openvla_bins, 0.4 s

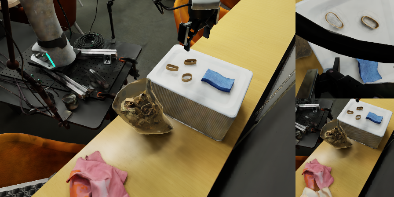R 166 -187 627, 11 55 83, 78 -56 27, 87. Camera 683, 0 -62 -79

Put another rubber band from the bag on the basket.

128 128 128 128 128 128 254
